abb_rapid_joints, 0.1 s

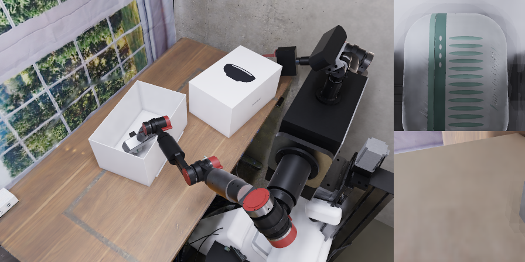R joints 98 -88 -15 -97 64 89 19, 376 -587 138, 94 15 -32, -33 7 -94, 63. L joints -139 -112 113 -31 2 54 -14, 672 137 24, 46 -17 -87, -33 -94 1, 62. Camera -28 759 1190, 34 -55 -76, -85 -52 0
T_ROB_R: MoveAbsJ [97.6,-87.7,-14.9,-97.5,63.7,89.2,19.3], vmax, fine, tool0;
T_ROB_R: g_MoveTo 62.5;
T_ROB_L: MoveAbsJ [-138.6,-111.7,113.2,-30.6,2.2,53.9,-13.5], vmax, fine, tool0;
T_ROB_L: g_MoveTo 61.6;

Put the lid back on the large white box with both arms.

T_ROB_R: MoveAbsJ [97.5,-89.4,-14.9,-99.4,62.7,87.6,19.6], vmax, fine, tool0;
T_ROB_R: g_MoveTo 62.0;
T_ROB_L: MoveAbsJ [-138.4,-111.6,113.2,-31.1,2.2,54.2,-13.4], vmax, fine, tool0;
